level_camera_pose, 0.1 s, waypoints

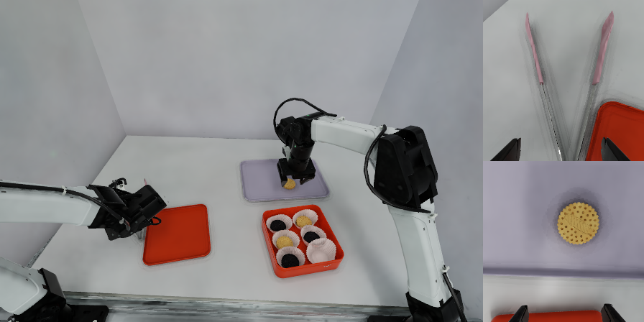R 175 570 568, 0 99 15, 99 -2 12, 60. L -319 580 425, -36 71 60, 87 2 50, 66. Camera 655, 1 64 76, 100 -1 0
R544642392500599515599498512060 L420645356464571560587502550066

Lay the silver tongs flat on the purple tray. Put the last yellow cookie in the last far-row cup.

R545645400499599513599499515061 L420645356464572560587502550065
